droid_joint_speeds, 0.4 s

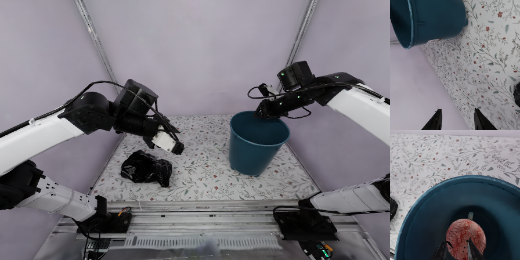R joints 22 76 90 -62 -7 11, 305 -250 324, 57 35 -74, 30 -93 -21, 24. L joints -62 78 92 -59 -6 81, 179 90 334, 43 -57 -70, -45 54 -71, 35. Camera -168 1 650, 76 3 -64, 1 -100 -4

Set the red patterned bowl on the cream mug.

[0.01, 0.00, 0.00, -0.01, 0.01, 0.00, 0.74, 0.00, 0.00, 0.00, 0.00, 0.00, 0.00, 0.62]
